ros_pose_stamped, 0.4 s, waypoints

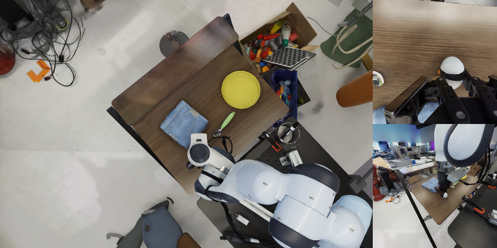R 469 176 33, -4 0 -100, -9 100 0, 29. Camera 494 229 1405, 9 -8 -99, -64 -77 0
pose: {position: {x: 0.4690, y: 0.1763, z: 0.0328}, orientation: {x: 0.045, y: -0.999, z: -0.001, w: 0.022}}
gripper: {position: 0.0287}

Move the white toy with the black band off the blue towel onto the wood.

pose: {position: {x: 0.4844, y: 0.1788, z: 0.0275}, orientation: {x: 0.045, y: -0.999, z: 0.004, w: 0.004}}
gripper: {position: 0.0000}
